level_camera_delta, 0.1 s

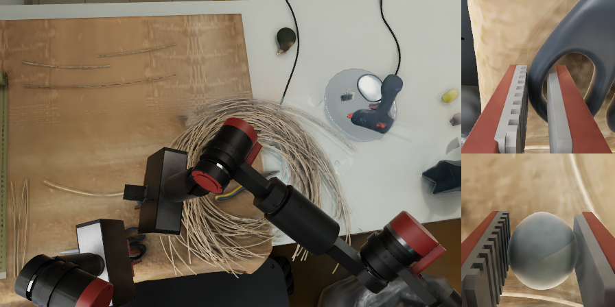R -66 738 106, -37 93 2, 6 0 100, 25. L -77 769 -5, 29 96 7, -24 0 97, 8. Camera 792, 14 95 27, 99 -15 0

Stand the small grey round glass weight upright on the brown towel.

R500503500500499500494 L500500500500500500492
